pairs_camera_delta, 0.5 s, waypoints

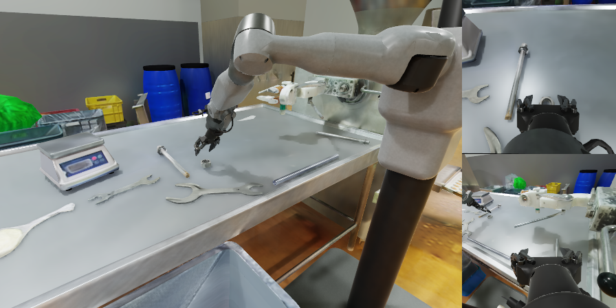R 735 -276 1171, -72 38 58, 46 -36 81, 89. L -127 -8 1085, -36 57 74, 77 -26 58, 73. Camera 506, -1 -91 -41

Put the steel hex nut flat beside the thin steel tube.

L: position x=+27 y=+16 z=-35 rotation rx=+0.0 ry=+17.7 rz=+7.8 grip=+1
